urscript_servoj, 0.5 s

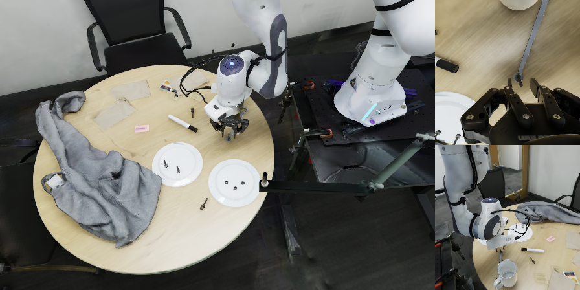R joints -17 47 -2 -134 -56 183 -35, 406 -63 42, -1 0 -100, -95 31 1, 41. Camera 546 524 925, -9 -53 -85, -99 16 0
servoj([-0.2897, 0.8238, -0.0418, -2.3408, -0.9838, 3.1911, -0.6085])
rq_move(137)

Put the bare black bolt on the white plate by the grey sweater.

servoj([-0.2905, 0.8211, -0.0409, -2.3430, -0.9838, 3.1911, -0.6085])
rq_move(254)
